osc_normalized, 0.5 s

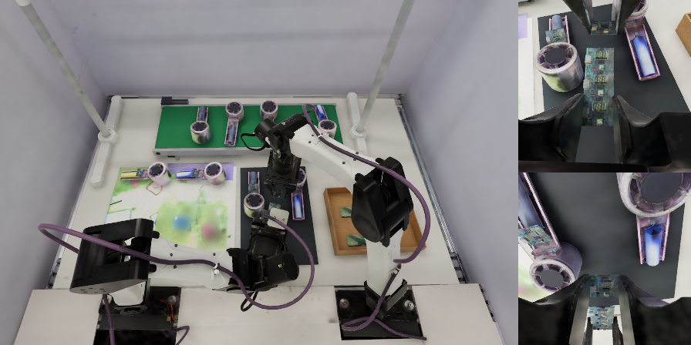R 289 -54 91, 10 -4 -99, -20 -98 2, 27. L 184 -29 91, 94 -19 -29, -20 -98 -2, 28. Camera -113 9 851, 52 0 -86, 2 -100 2

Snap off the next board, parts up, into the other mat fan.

[0.047, -0.169, -0.069, -0.022, -0.095, 0.173, 1.00, 0.000, 0.000, 0.000, 0.009, -0.003, -0.003, 1.00]
